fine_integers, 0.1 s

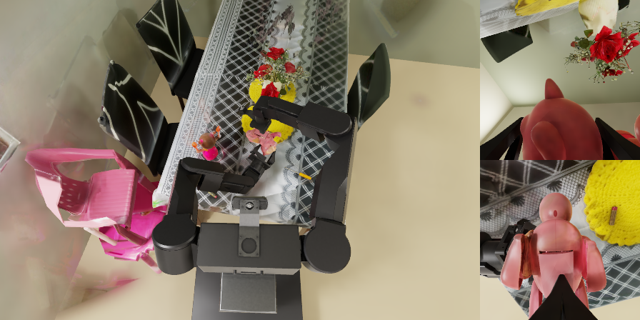R 537 -49 240, 3 -2 -100, 88 -47 3, 0. L 520 -84 129, 87 -49 5, 44 82 36, 66. Camera -160 4 1281, 47 3 -88, 3 -100 -2
53742,-4917,24023,26689,16002,197,0,51978,-8442,12923,6443,13796,-1157,6605

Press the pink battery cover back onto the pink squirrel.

53229,-4601,22953,26634,16173,8,0,51985,-8564,13233,6418,13697,-1154,2515
